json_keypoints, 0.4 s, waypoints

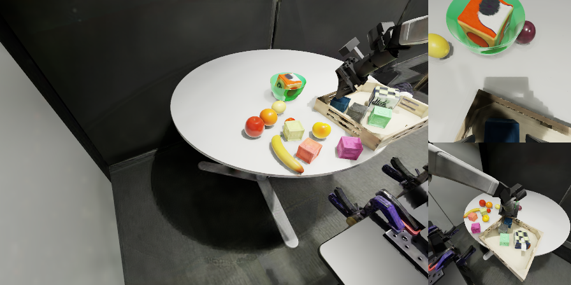R 492 -189 90, 57 23 -79, 39 -92 1, 68. Camera 37 514 559, 67 -23 -71, -40 -91 -8
{"arm": {"points": [423.5, -217.1, 184.4, 474.8, -148.8, 89.4, 509.3, -229.5, 90.5]}}

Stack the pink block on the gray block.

{"arm": {"points": [373.2, -169.8, 273.8, 410.1, -104.6, 170.4, 462.5, -173.3, 182.6]}}
